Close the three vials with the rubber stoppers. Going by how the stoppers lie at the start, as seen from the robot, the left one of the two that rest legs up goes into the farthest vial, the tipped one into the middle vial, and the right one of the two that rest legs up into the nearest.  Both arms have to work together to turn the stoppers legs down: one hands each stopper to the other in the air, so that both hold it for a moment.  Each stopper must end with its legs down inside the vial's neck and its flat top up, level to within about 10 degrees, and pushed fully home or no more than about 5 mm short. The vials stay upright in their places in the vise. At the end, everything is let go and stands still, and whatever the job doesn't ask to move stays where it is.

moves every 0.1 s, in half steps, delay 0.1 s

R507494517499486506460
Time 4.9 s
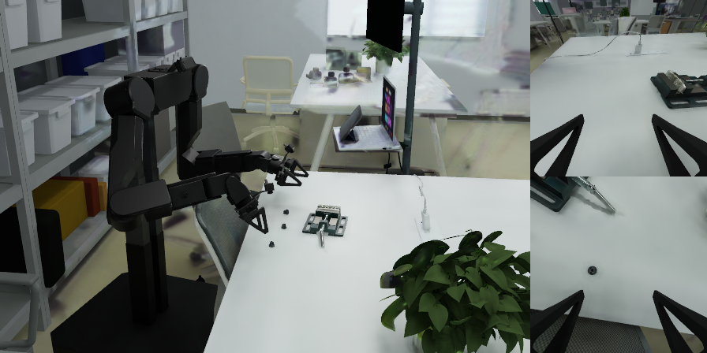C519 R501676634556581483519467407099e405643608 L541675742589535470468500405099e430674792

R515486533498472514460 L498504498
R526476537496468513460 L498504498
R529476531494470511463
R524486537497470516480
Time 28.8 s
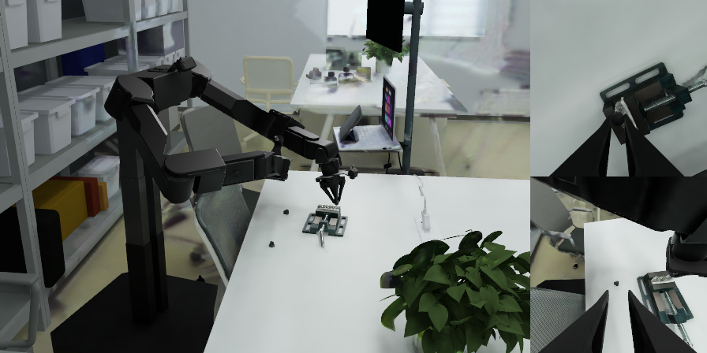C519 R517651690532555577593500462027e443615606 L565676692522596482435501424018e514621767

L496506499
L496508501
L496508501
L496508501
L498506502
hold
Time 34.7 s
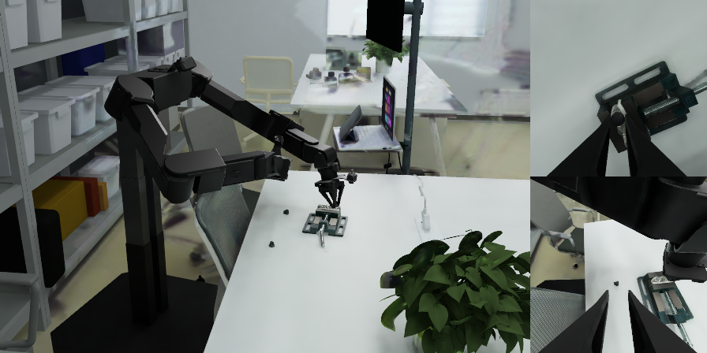C519 R517651690532555577592500462027e443615606 L564681691522596482435501424029e514622766

R495522481 L503490494
R498524479 L507472493
R498530477 L507458493
R496532477 L484444501495498493500
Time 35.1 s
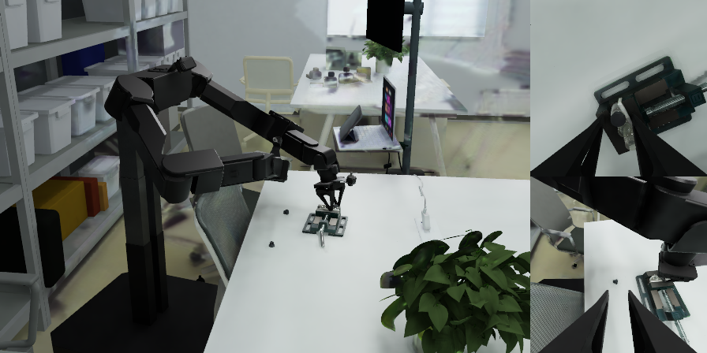C519 R517652688532554578593498463027e442615605 L563682692520597484435500424041e514622767

R496530479 L461434505492496488500
R497526481 L461440505490502488500
R499526484 L452466508490502488500
R497526483 L443476510490498486500e492512547
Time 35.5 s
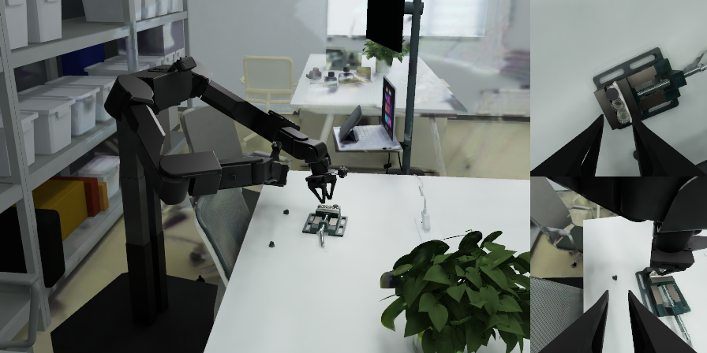C519 R516654685533554577593498462027e440615604 L555676695524595483439501421041e513624774

R497526481 L431484514488500488500e489516551
R497522483 L456480507492504490500
R498522486 L459480505492504490500
R496524485 L451480512490498488500
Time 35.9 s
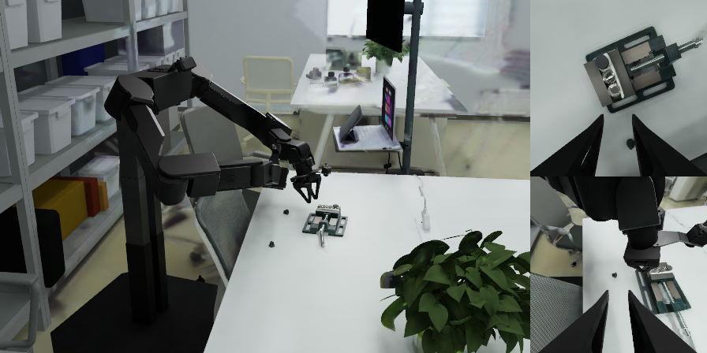C519 R516656684533554577593498462027e439616604 L544678699529594480441501419041e510628781

R497526483 L431488521490498488500
R497524483 L456488511493502493500
R497522483 L457480505491502492500
R496524485 L457476513490496486500
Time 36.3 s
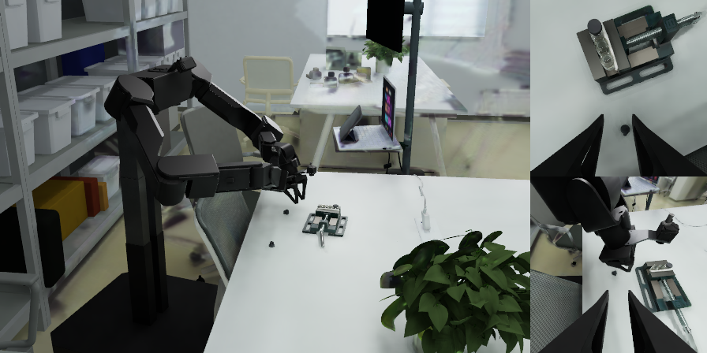C519 R515657682533554577593498462027e439616604 L534680703534592478444501417041e506634787

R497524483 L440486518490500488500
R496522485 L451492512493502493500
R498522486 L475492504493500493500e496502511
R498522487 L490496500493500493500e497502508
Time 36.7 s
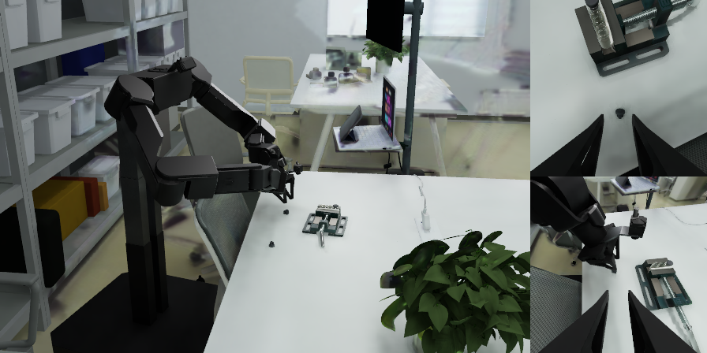C519 R515659681533554577593498462027e438616603 L524681706539589476445501416041e503638790

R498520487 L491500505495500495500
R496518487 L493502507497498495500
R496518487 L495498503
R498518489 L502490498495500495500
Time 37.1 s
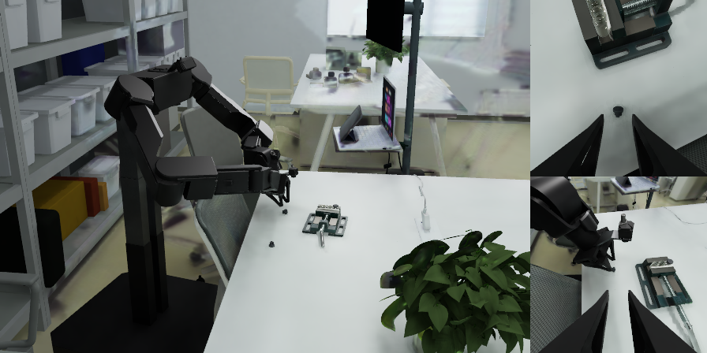C519 R515660680533554577593498462027e438617603 L520685707540589476446501416041e501640791

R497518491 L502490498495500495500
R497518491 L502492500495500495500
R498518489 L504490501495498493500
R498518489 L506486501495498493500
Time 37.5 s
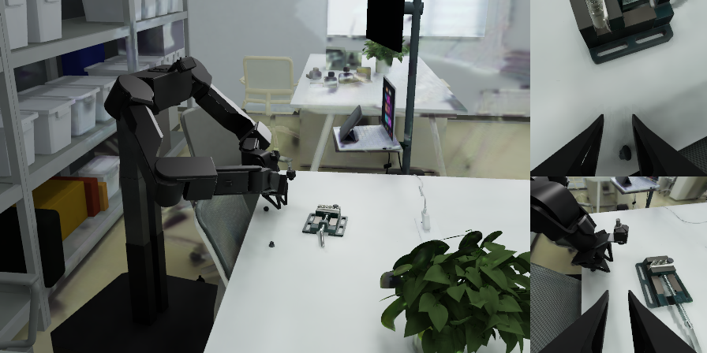C519 R515660680533554577593498462027e437617603 L519688708540588475446501416041e500641791

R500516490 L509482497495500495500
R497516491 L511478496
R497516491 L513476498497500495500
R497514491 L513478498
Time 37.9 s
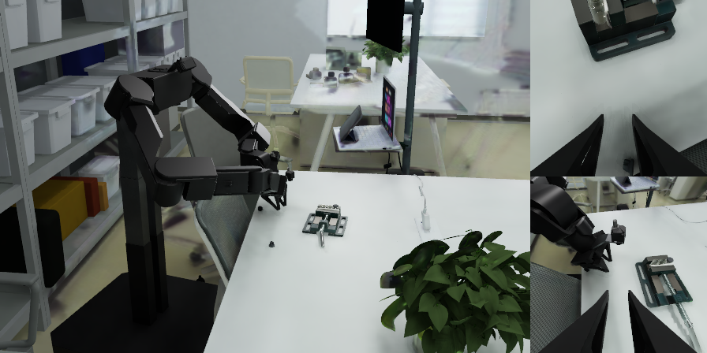C519 R515661679533554577593498462027e437617603 L518689708541588475447501415041e499642792

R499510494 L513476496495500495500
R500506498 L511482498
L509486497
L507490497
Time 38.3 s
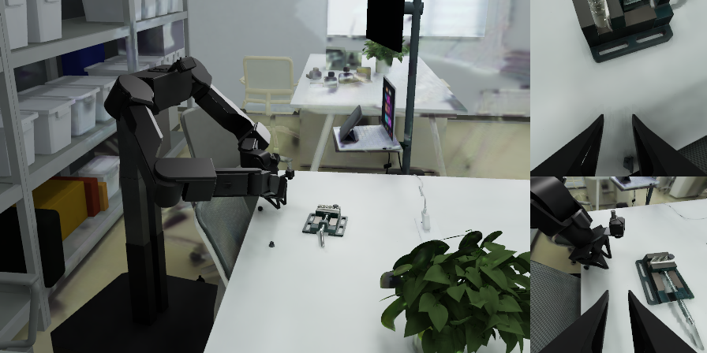C519 R514663678533555577592499462027e437617603 L518687708541587474446500416041e499642792

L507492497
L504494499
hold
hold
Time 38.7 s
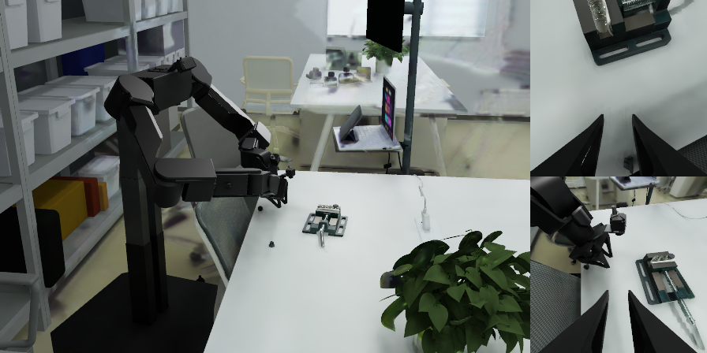C519 R514663678533555577592499461027e437617603 L519686708542587473446500416041e499641793

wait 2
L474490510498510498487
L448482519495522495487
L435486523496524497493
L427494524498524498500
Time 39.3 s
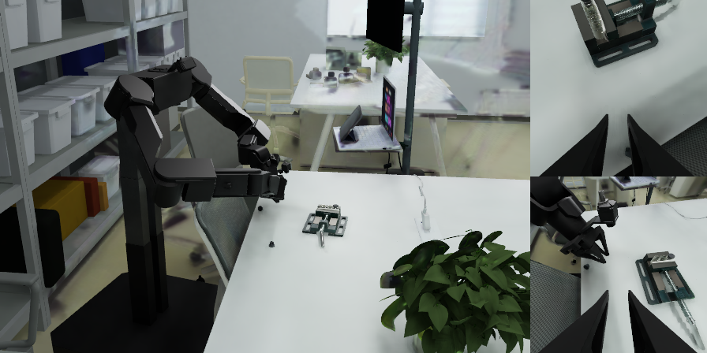C519 R514663678533555577592499461027e437617603 L516682710543584468440500420027e499640797

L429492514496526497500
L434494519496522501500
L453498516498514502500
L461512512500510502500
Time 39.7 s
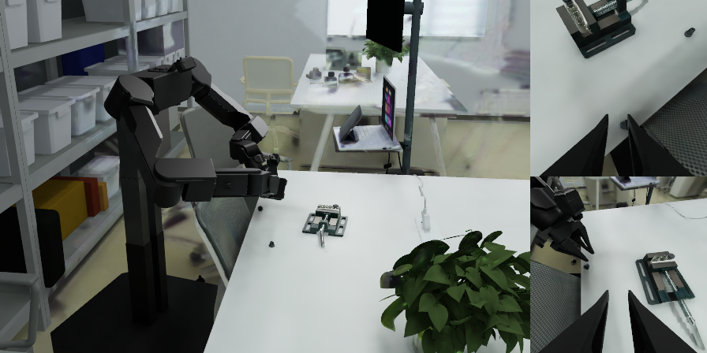C519 R514663678533555577592499461027e437617603 L505679713541582459429501430027e497639804

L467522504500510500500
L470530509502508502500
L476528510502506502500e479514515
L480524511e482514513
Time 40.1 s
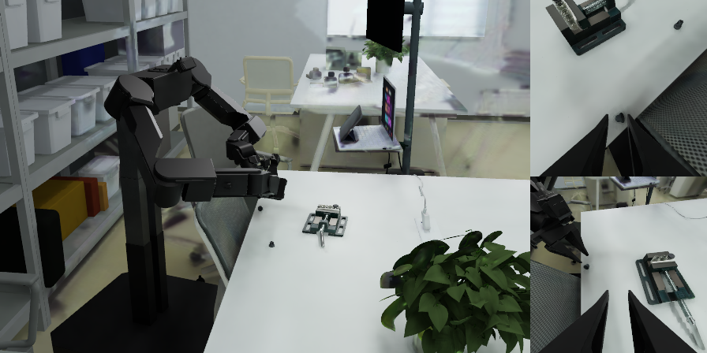C519 R514663678533555577592499461027e437617603 L501681714539580455424501435027e495639807

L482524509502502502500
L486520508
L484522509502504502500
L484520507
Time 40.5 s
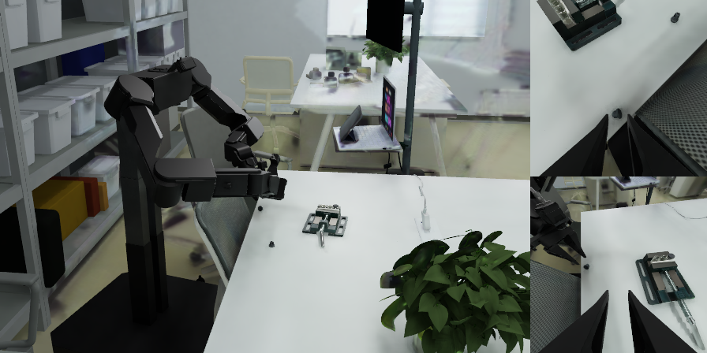C519 R514663678533555577592499461027e437617603 L499683715539580454423501437027e493641809

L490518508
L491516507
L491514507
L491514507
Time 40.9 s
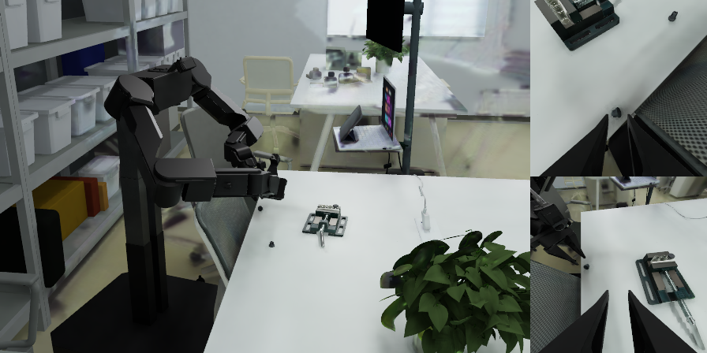C519 R514663678533555577592499461027e437617603 L498684715539579453422501437027e492641810

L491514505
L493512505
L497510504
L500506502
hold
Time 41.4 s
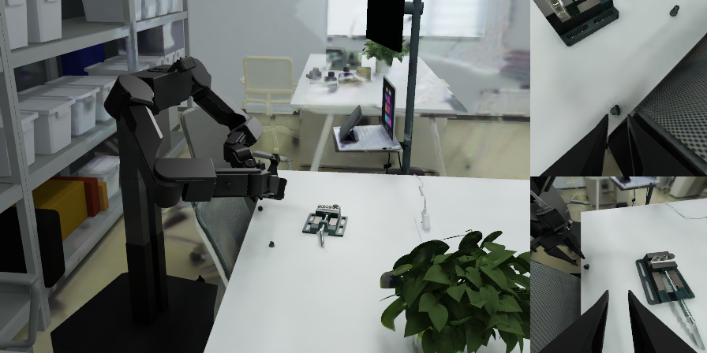C519 R514663678533555577592499461027e437617603 L497685716537580454422500437027e492641810

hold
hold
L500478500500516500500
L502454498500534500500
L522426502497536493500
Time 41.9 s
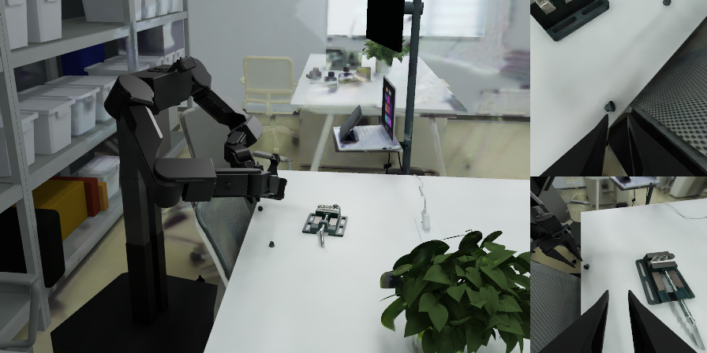C519 R514663678533555577592499461027e437617603 L494686716530583452416499445027e492639812

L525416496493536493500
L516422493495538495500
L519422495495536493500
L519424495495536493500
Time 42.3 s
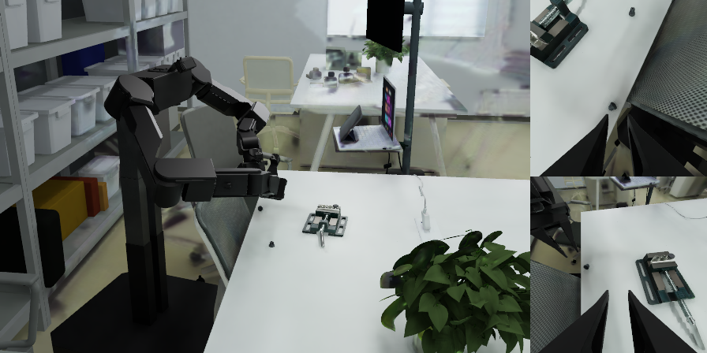C519 R514663678533555577592499461027e437617603 L496674716515582445404498471027e498625818

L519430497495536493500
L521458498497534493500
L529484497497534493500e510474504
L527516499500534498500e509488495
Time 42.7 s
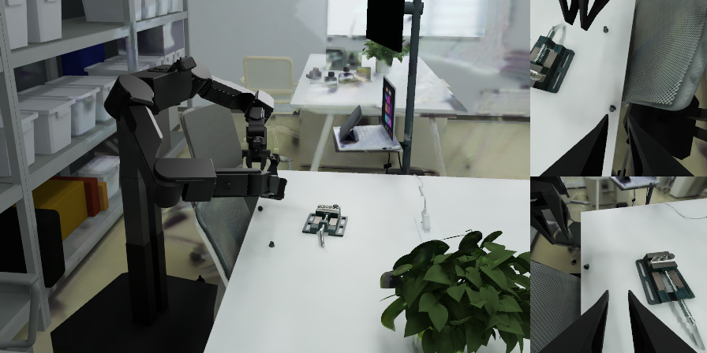C519 R514663678533555577592499461027e437617603 L495664716498581441400499502027e502614821

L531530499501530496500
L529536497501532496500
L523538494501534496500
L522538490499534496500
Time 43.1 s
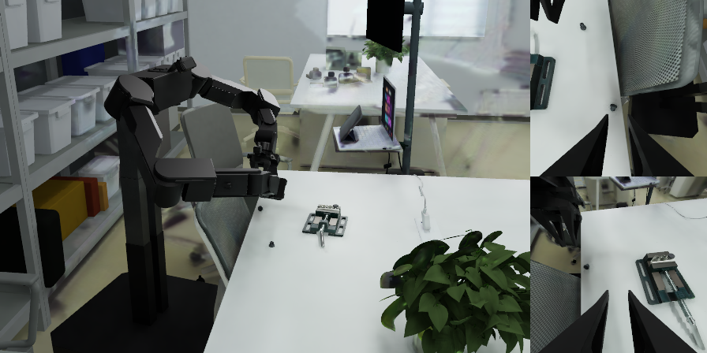C519 R514663678533555577592499461027e437617603 L497671718483581444404499528027e503613819

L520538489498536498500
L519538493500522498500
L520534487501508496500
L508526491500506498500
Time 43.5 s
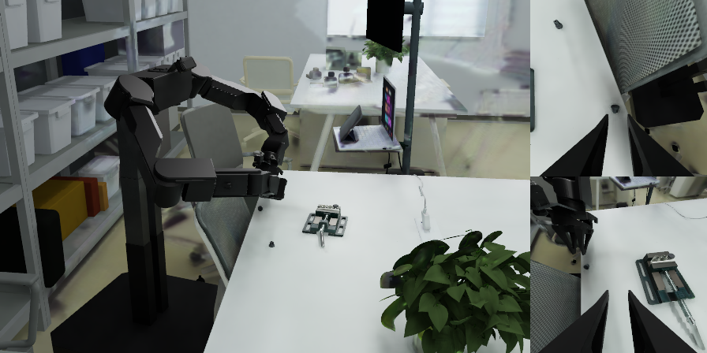C519 R514663678533555577592499461027e437617603 L499679717472581448412500547027e507614813

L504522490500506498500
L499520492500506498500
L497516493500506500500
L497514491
